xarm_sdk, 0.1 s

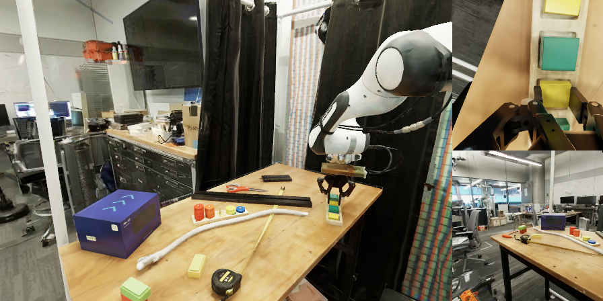R 436 -394 30, -1 3 -100, 92 40 0, 30. Camera 125 469 470, 71 -66 -25, -68 -73 -3
arm.set_servo_cartesian([435.6, -394.1, 30.3, 179.8, -1.8, 113.3])
arm.set_gripper_position(314)

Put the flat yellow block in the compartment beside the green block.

arm.set_servo_cartesian([436.5, -396.5, 27.3, 180.2, -2.1, 113.5])
arm.set_gripper_position(205)
